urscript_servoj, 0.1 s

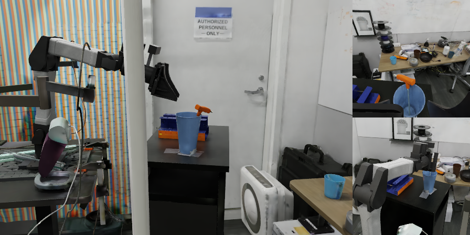R joints -19 95 81 -3 -7 -2, 490 -153 196, 93 -20 -29, -21 -98 0, 74. Camera 378 -1158 359, 11 97 -23, 99 -12 0
servoj([-0.3381, 1.6552, 1.4052, -0.0524, -0.1209, -0.0375])
rq_move(0)

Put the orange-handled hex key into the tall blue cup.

halt
